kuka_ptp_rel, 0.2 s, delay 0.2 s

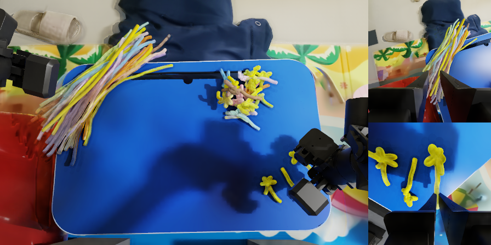R joints -10 84 46 -53 0 -53, 217 -271 37, 0 0 -100, 68 -74 0, 2. L joints 15 96 90 -60 13 28, 390 294 193, 43 -13 -89, -27 -96 1, 18. Camera 140 6 716, 27 1 -96, 1 -100 -1

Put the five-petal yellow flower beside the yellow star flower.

R: PTP_REL {A1 0.38, A2 -0.02, A3 0.07, A4 0.06, A5 0.12, A6 0.11}
R: GRIP(0.0)
L: GRIP(18.6)
